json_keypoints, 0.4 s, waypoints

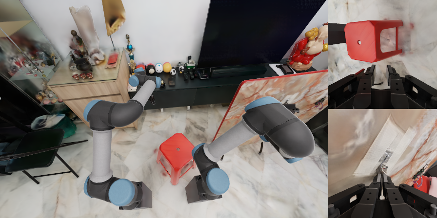R 395 -871 452, 66 -71 -26, -50 -67 55, 2. L 653 72 332, -41 -28 -87, 77 40 -50, 21. Camera -91 23 1173, 62 -4 -79, -9 -100 -3
{"right": {"points": [315.7, -786.0, 483.0, 400.5, -863.4, 446.2, 389.4, -878.2, 458.6]}, "left": {"points": [703.1, 105.6, 436.3, 669.1, 80.6, 322.1, 637.6, 64.0, 342.5]}}

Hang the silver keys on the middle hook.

{"right": {"points": [304.5, -780.1, 487.9, 393.0, -852.5, 447.1, 374.3, -877.3, 467.5]}, "left": {"points": [703.0, 105.5, 436.3, 669.0, 80.5, 322.2, 637.7, 64.0, 342.4]}}
